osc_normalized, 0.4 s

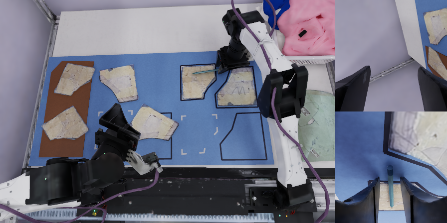R 475 -134 18, -1 1 -100, -99 -17 1, 28. L 193 183 260, 86 -29 -42, -35 26 -90, 65. Camera 4 6 849, 33 7 -94, 3 -100 -7

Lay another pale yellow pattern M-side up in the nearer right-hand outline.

[-0.001, -0.002, 0.011, -0.001, -0.001, 0.001, 0.36, 0.000, 0.000, 0.000, 0.000, 0.000, 0.000, -0.49]
